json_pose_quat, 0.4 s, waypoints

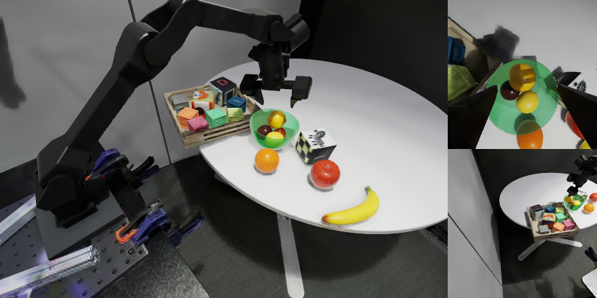R 563 -64 139, 39 -2 -92, 37 -91 18, 85. Camera 73 -383 501, 47 53 -70, 75 -66 0
{"arm": {"position": [0.563, -0.064, 0.139], "rotation": [0.052, 0.958, 0.205, 0.191], "gripper": 0.085}}

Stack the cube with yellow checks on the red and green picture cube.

{"arm": {"position": [0.583, -0.131, 0.131], "rotation": [0.071, 0.963, -0.006, 0.261], "gripper": 0.086}}
